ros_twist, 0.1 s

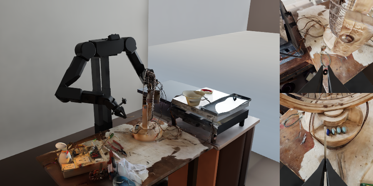R 382 -132 106, 55 44 -71, 57 -82 -7, 3. L 384 137 235, 64 -37 -67, -49 -87 1, 8. Camera 1717 -1164 904, -70 62 -34, 66 75 0

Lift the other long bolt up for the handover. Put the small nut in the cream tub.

right_twist: {linear: {x: -0.066, y: 0.052, z: 0.051}, angular: {x: 0.23, y: -0.25, z: 0.93}}
right_gripper: {position: 0.000}
left_twist: {linear: {x: 0.242, y: 0.101, z: 0.109}, angular: {x: -0.01, y: 0.00, z: 0.33}}
left_gripper: {position: 0.000}
